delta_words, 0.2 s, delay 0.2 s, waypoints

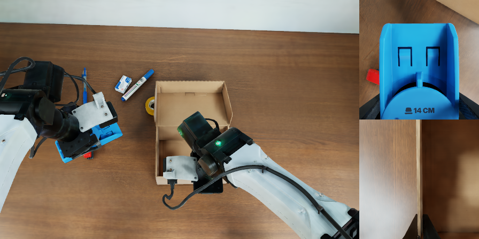R 64 729 163, -14 99 1, -1 -1 100, 3. L -192 645 239, 27 95 16, 49 1 -87, 55. Camera 811, 2 91 40, 100 -2 0

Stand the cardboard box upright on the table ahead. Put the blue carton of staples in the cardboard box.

R right 2 down 3 away 2 tipaway 0 open 27 L right 0 ccw 1 close 40
